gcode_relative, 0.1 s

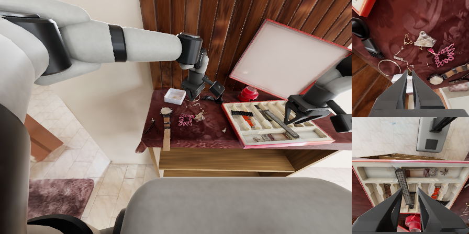R 339 -347 72, 0 -1 -100, -7 100 -1, 34. L 484 -17 63, 11 0 -99, -81 58 -9, 11. Base. Camera 65 58 374, 70 -1 -72, 0 -100 1

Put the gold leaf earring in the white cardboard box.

T1 G91 G1 X0.0 Y0.0 Z0.0 A0.0 B0.0 C0.0 S33.8
T2 G91 G1 X17.9 Y13.6 Z-0.1 A-0.1 B-0.7 C0.2 S7.0
